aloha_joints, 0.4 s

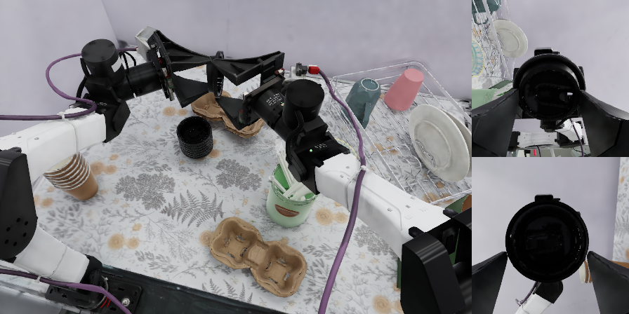R joints 39 106 75 31 -11 91, 395 109 300, 64 77 0, 0 -1 -100, 91. L joints -1 91 57 36 52 -91, 412 147 299, 61 -79 2, -1 2 100, 70. Camera -31 -23 750, 51 13 -85, 24 -97 0
[-0.014, 1.595, 0.997, 0.622, 0.908, -1.592, 0.76, 0.685, 1.848, 1.309, 0.537, -0.195, 1.580, 0.99]

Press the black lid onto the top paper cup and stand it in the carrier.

[0.010, 1.592, 0.994, 0.608, 0.931, -1.587, 0.73, 0.676, 1.760, 1.243, 0.517, -0.203, 1.581, 1.00]
